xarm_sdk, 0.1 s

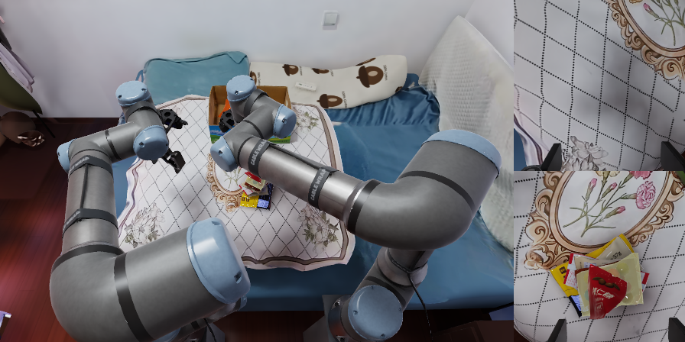R 481 26 191, 1 -10 -99, 77 -63 7, 88. L 441 312 212, 0 0 -100, -44 -90 0, 87. Camera -102 20 988, 56 0 -83, -2 -100 -1
right.set_servo_cartesian([481.3, 25.5, 190.8, 175.9, 4.1, 50.4])
right.set_gripper_position(850)
left.set_servo_cartesian([440.9, 311.6, 211.5, -179.8, -0.1, -26.1])
left.set_gripper_position(847)

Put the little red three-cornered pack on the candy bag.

right.set_servo_cartesian([482.3, 25.7, 193.8, 175.9, 3.9, 50.3])
left.set_servo_cartesian([440.8, 311.4, 211.4, -179.7, -0.1, -26.1])
left.set_gripper_position(850)
